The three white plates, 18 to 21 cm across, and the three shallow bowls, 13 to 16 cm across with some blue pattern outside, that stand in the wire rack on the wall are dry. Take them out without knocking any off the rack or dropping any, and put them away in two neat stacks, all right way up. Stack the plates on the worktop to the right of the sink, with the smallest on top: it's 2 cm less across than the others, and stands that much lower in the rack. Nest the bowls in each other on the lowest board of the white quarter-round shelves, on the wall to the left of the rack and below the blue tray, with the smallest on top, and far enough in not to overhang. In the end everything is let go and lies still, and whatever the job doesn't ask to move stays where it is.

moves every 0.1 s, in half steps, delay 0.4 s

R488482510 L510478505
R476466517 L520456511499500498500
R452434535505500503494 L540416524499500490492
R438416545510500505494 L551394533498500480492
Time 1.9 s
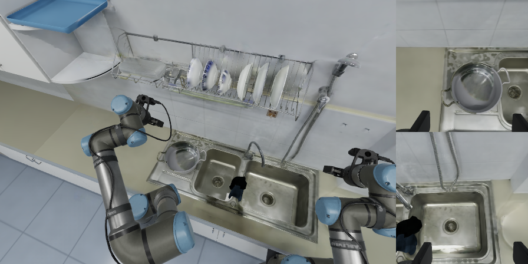C553 R640700341517588544593501463088 L437700418517589543593500463088

R424398560517500510490 L567374543496500464485
R421396565522500512495 L570372548495500454492
R418394570530498516491 L576372555493500440485
R419394571534498517494 L578374561493500431492
R418396576542498521489 L581382570492500423484
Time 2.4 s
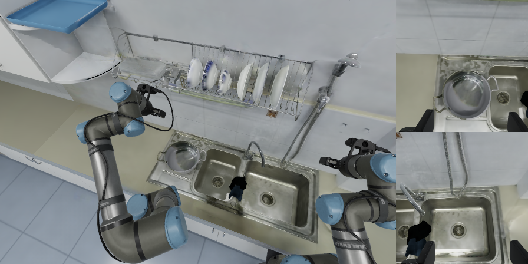C553 R631687348515587548593505463082 L445685422524587542593492463080

R419398580545500525494 L581386579492500421491
R421400585550498527489 L583398591493500425482
R424404589551498527494 L580406597493500431490
R427408594554498528487 L576430603495502456482
R429410600555498530493 L568448605497502476491
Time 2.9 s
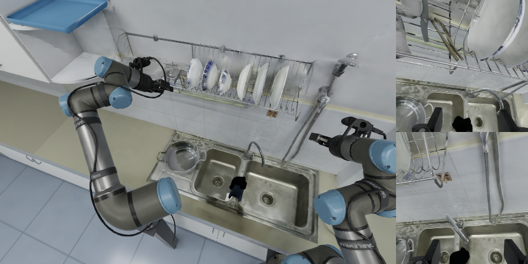C553 R612663364503572569591526468069 L463657436565567538576446465061

R438418610550498527485 L550474586500500494488
R444422616545498525492 L534486565499500498495
R466440618527500515484 L513496532
R483452615515500508491 L506498513
R503474589504500501488
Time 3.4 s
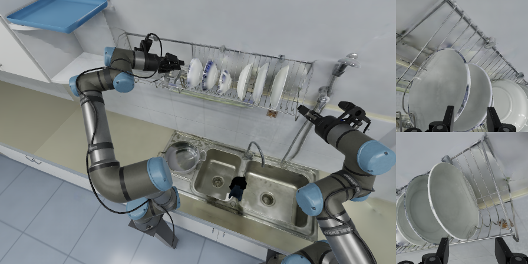C553 R596641385489537592582556487054 L479640458585538535550420467038

R509488566
R508496529
R504498513
hold
hold
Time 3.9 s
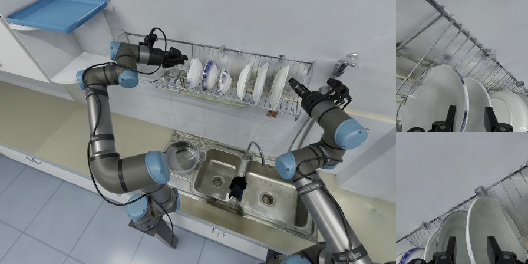C553 R590630409486519597577564498036 L482639464586538535549419467034

R492504515 L512508507
R481510528 L525518514
R476516547 L541526519
R478516554 L545528520
R486512554 L543524519
R491510546 L536520517
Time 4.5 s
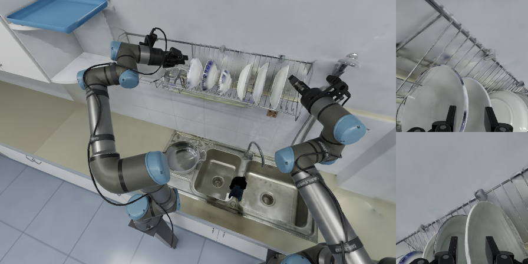C553 R590630413486519597577564498034 L483640465586538535549420467034

R498506528498500499466 L520512511500500500466
R498502515498500499466 L510508505500500500466
R499500504500500500467 L503504503500500500467
R499502504500500500483 L503504503500500500483
R499502502500500500495 L502502501500500500495
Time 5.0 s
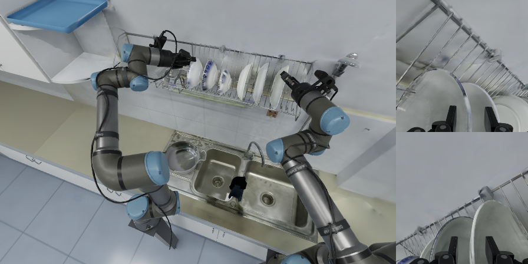C553 R586633424486519597577564498034 L492644469586538535549420467034

R499502502500500500494 L501502502500500500494
R499502502500500500495 L501502502500500500494
hold
hold
hold
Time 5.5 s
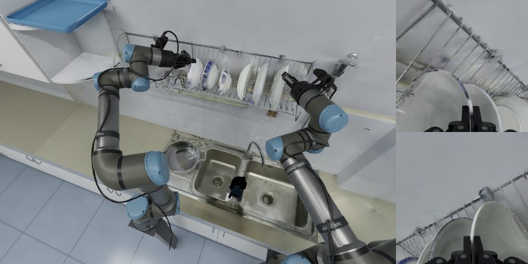C553 R586633425486520597577564498006 L493645469585538535550420467006

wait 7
R496482493 L499482496
R494464485 L497462490
R489440476 L493438483
R492430471 L491430482500500500495
R486430458 L483434463500500500495
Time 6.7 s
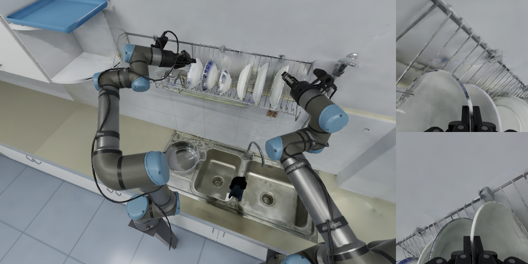C553 R586633425487520597577564498006 L493645469585538535550420467006

R483438449 L479444448500500500495
R467458416 L462466411
R461472393 L454476386
R453488366 L441490369
R458492362 L438492374
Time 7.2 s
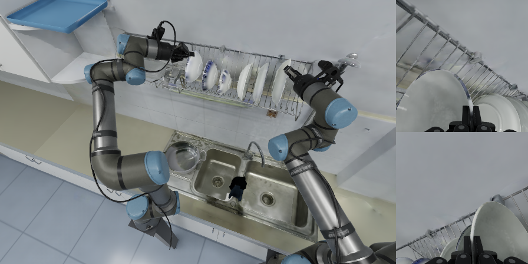C553 R584622419487521597577563497006 L491632464585539535550420467005

R488514360 L422498398503500503495
R521530363 L412502419506500507495
R560554378497502497495 L384514446516502527495
R575562391492506494495 L368522455523504543495
R594580414482514487495 L356534477533504563495
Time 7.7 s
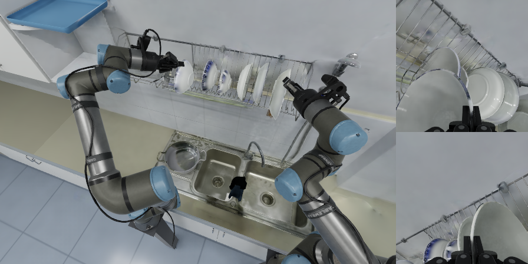C553 R575617393486520597577563498006 L479629438585539535550420467005

R597588426475518480495 L356540492534504567495
R601600448467522474495 L355548511538504572495
R600604456464524471495 L356550519535506571495
R599612469462528469495 L359556532534506567495
R600612473461528467495 L361554538533506563495
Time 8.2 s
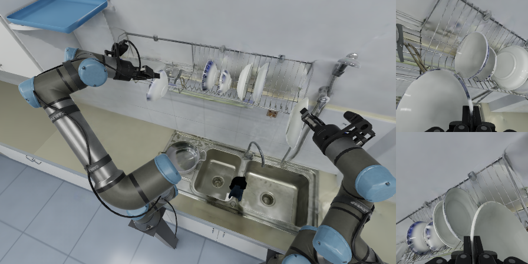C553 R589631368493528596580558489006 L452633427572556540569444455005

R598616480462528469495 L364554548531504558495
R593620483462526469495 L363552550529504556495
R590622488464526471495 L365550558525502551495
R590622488464524469495 L366548562524502547495
R591624490464524471495 L370544567520502540495
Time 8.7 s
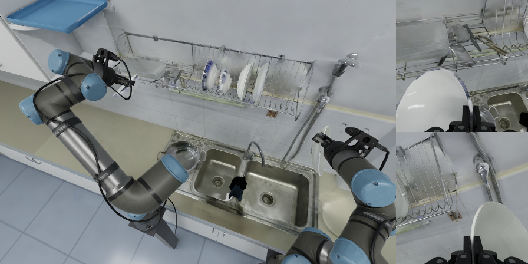C553 R612656359521553582586530459006 L420645433539573556582500443005

R588624489467522472495 L370542569519504536495
R587624491469522473495 L372540575515502531495
R587622491469522473495 L371538579514502527495
R586622489470522475495 L375530586509500518495
R586624489470520475495 L376526588506502513495
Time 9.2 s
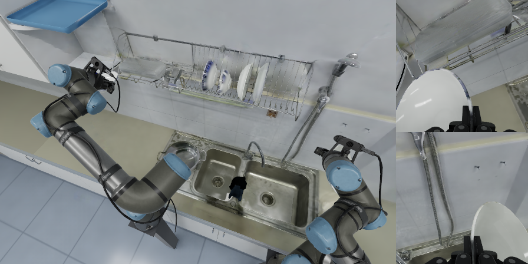C553 R632684356549565558579495439006 L390656447512570570573541445005

R584624488472518477495 L382520595502500506495
R584624488473518479495 L385518598
R583624486475518480495 L391516605
R583624486477518479495 L396516607
R581624485477516479495 L402516616
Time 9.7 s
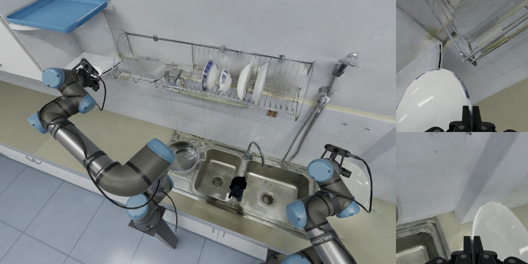C553 R652712354570564533564465432006 L362664465502565576564557449005

R580624483478514481495 L408516620
R579626483481512485495 L424514618
R578628482483512484495 L435512613
R574628483486512487495 L457510588
R572630483486510487495 L471508567
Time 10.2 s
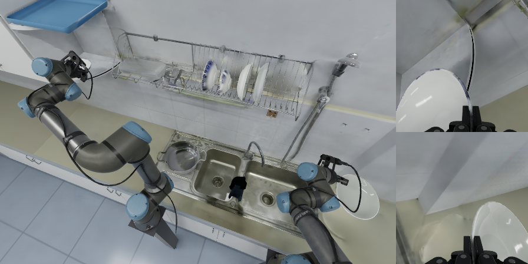C553 R671740351582556511547443433006 L338668490502565576564558449005

R568632484490508493495 L488504531
R566634483490504493495 L496500514
R562636484495502497495
R558638485
R550640487
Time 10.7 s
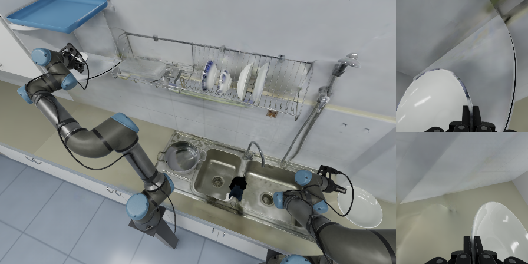C553 R687769348588547497535431437006 L326670510501565576564558449005

R545642491
R536634494
R530626497
R519592501
R513568500
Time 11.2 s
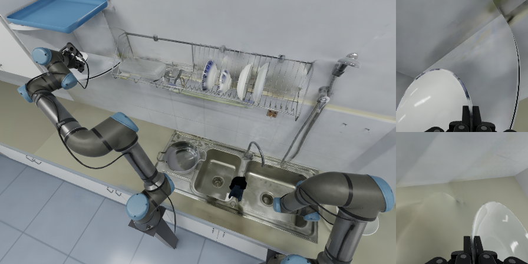C553 R701800345589546494533428438006 L326670511502566576564558449005

R504530501
R502514499
hold
hold
R510510512 L504508515
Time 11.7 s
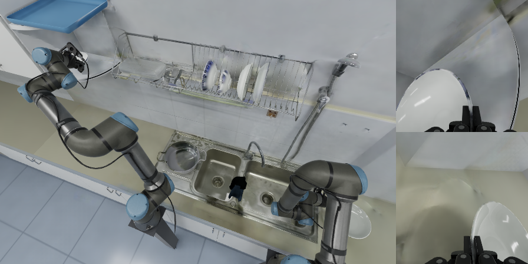C553 R706823345589546494533428439006 L326670511502565576564558449005

R520520525 L509512531
R529536535499500502495 L516524547501502502495
R530544537497500505495 L518528553
R525552530 L516538547
R519554524 L513540538
R509544510 L508538521
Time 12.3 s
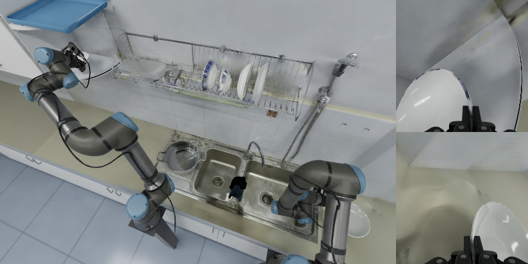C553 R708826347589546494533428439006 L327672514502565576564558449005

R504534505 L505534511
R500516500498500501514 L499516502499500502514
R501506502500500500508 L498504501499500502511
R496488507500500500514 L497486490499500502519
R492474517 L499480482500500500509
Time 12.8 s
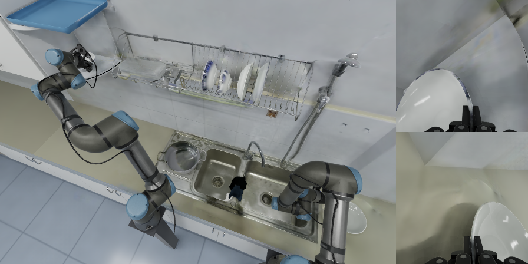C553 R712837353588547494534428439006 L329680523502565576563558448005

R488462524500500500512 L495468468500500500511
R487456529500500500507 L495460462
R465450525500500500514 L504472434500500500510
R443446519500500500509 L514480411500500500507
R453464510500500500508 L513494430500500500507
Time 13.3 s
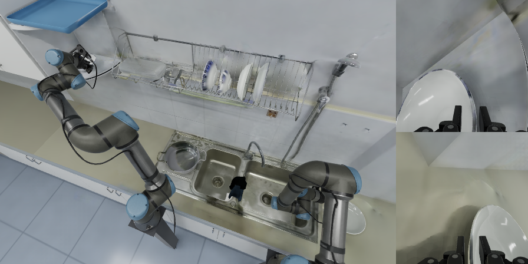C553 R711836355588548493534428440019 L329679521501566575562559448023

R481482506 L505496467
hold
hold
hold
hold
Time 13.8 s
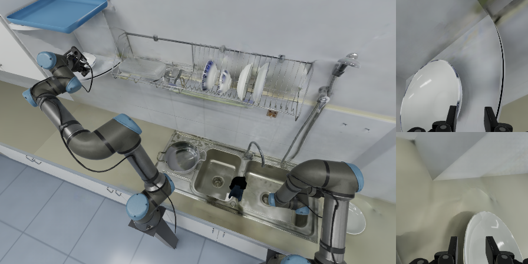C553 R703827359588548493535428440034 L330673508501566576562559448034

R496476499 L508498479
R492452500 L517496458
R478410502 L541488426
R470388505 L559482408
R456364505 L585476398498500494500
R449362504 L598474399495500489500
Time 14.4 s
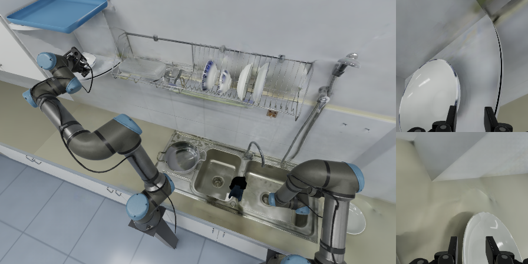C553 R703824359588548493535428440034 L331674505501566575562559448034

R439360505503498503500 L611472408489498478500
R437362506506496507500 L616470412486498473500
R431364507510492512500 L621470421482496466500
R429366508512492513500 L626470426481498462500
R424370510515490516500 L630466433479496458500
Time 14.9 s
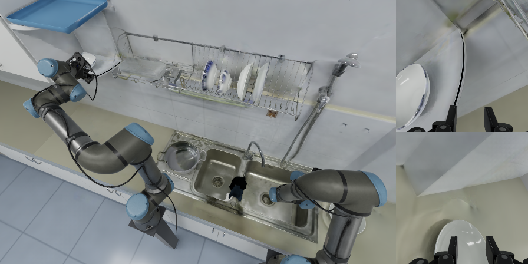C553 R695798360588548493535428440034 L348669485504567574565555447034

R422372510516490520500 L634466436479496456500
R419374515519486524500 L637464441476496455500
R417374516522486525500 L636466444476496453500
R415376516522484527500 L639464449475496451500
R413374517523484529500 L640466453475496451500
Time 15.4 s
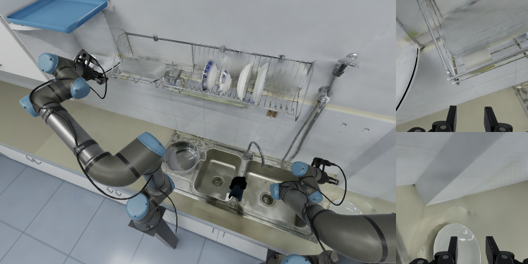C553 R679767362583556503545437437034 L376662467523573564578526443034

R409376518526482532500 L642464459473496450500
R408378520526482532500 L641466461473496451500
R409380522527482534500 L644466465475496451500
R409380522527482534500 L645468468476496453500
R407380523529480535500 L647468474476496453500
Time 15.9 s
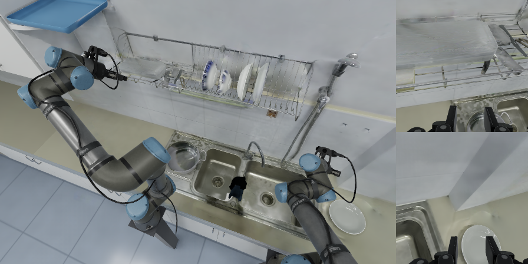C553 R660739365568570523564460434034 L407655455549571551582484445034

R405382525529480535500 L646470480476498455500
R405382530529480535500 L646472487479498458500
R403382530529480535500 L647472491481498462500
R403382532529480535500 L648476499482496468500
R404384534530480537500 L649478505485498471500
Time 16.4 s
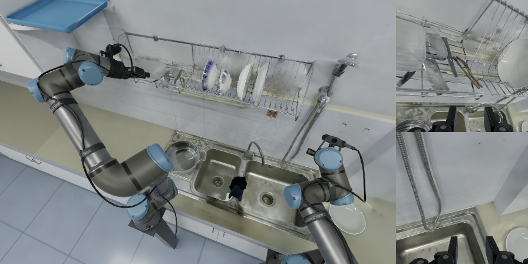C553 R639711370542577547579493439034 L439647448572557540570444455034

R403384539530480537500 L642482515490498480500
R403386541529480535500 L636484523492500488500
R405386544528480533500 L624490533496500495500
R405388546528480533500 L614498540
R405390555526482532500 L584502538
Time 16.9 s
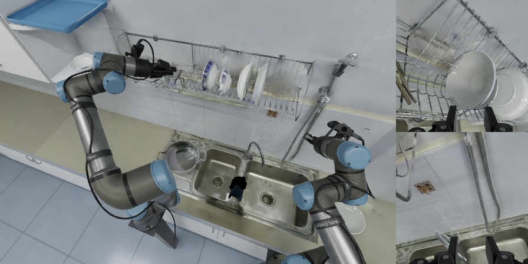C553 R617684378512571569584529455034 L472641448584540536552422465034

R407392558523484531500 L559504533
R409394568520486527500 L528502517
R412396571519486524500 L512502507
R420400584513490517500
R427404592510492512500
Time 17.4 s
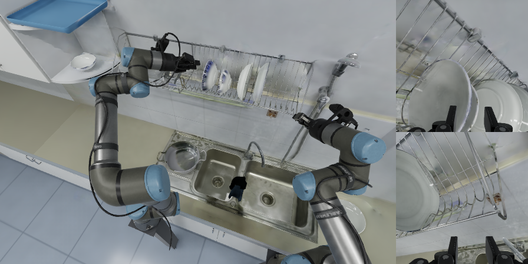C553 R596658388483554583578559478034 L497639455586538535549420466034

R442420600504496507500
R453436603
R472460583
R483476563
R496494530
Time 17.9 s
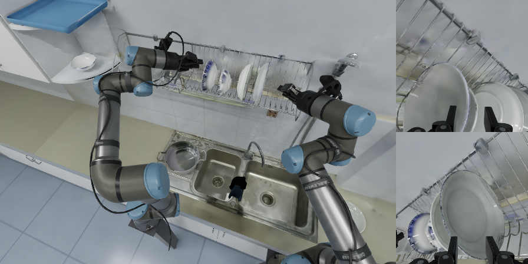C553 R578635407469540586569572492034 L500640457586538535549419467034

R498498513
hold
hold
hold
R494510514499502498500 L510506507499498498500
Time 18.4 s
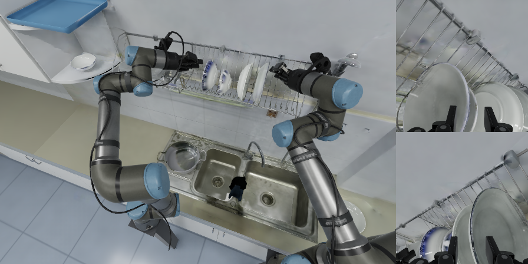C553 R573627422468539586568572493034 L500640457586538535549420467034

R488516531499502496500 L523512514499496498500
R482524547 L539520520
R482524551 L546524522498496499500
R482522547 L545522520
R485518540 L539520518
R490510524499500498466 L522512510500500500466
R496506514499500498466 L510506505500500500466
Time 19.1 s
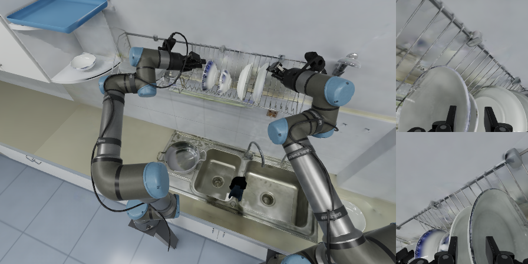C553 R571630427470540586570571492034 L504642459585537536549419468034

R499502504499500498466 L502502501500500500467
R499504504500500500482 L502502501500500500483
R499502502500500500494 L502500501500500500494
R499502502500500500494 L501500502500500500494
R499502502500500500494 L501500502500500500494
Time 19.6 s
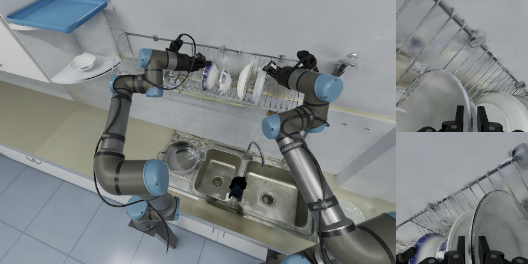C553 R568633433470540586570571491012 L511645462585537537549419469012

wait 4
R498482494 L498480494
R495460489 L495458489
R493436483 L493436481
R494426479 L489426478
R487434462 L484434459
R478444446 L477444442
